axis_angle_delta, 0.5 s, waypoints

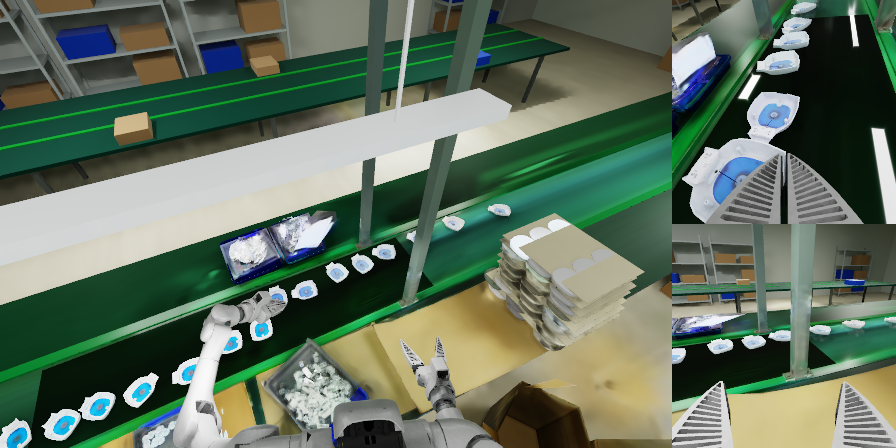R 347 -260 189, 94 -1 -33, -1 -100 0, 119. L 614 250 66, 48 -57 -66, -83 -55 -13, 3. Camera -113 58 1300, 69 -5 -72, -9 -100 -2

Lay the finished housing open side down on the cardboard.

right position: 1.1 6.6 0.3; rotation: -0.13 -0.49 0.86 24.5; gripper: 11.9
left position: -5.2 -6.5 7.2; rotation: -0.79 0.62 0.07 31.7; gripper: 0.0
